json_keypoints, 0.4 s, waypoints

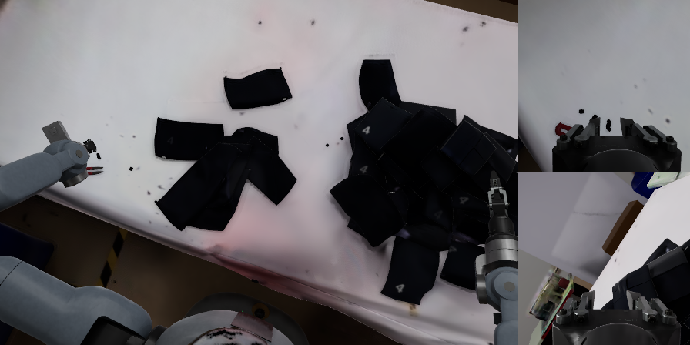R 634 -434 302, 95 11 -30, -20 -54 -82, 45. L 376 660 131, 34 41 -85, 77 -64 0, 29. Camera 131 -2 1228, 31 12 -94, 37 -93 0
{"right": {"points": [520.1, -447.7, 337.9, 640.1, -416.7, 328.2, 627.3, -452.0, 275.1]}, "left": {"points": [335.1, 611.0, 232.1, 394.7, 644.5, 130.5, 357.2, 675.8, 130.5]}}

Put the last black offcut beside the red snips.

{"right": {"points": [520.1, -447.6, 338.2, 640.2, -416.3, 328.8, 627.2, -452.2, 274.9]}, "left": {"points": [333.2, 606.0, 239.9, 393.7, 638.7, 138.4, 355.2, 671.1, 138.4]}}
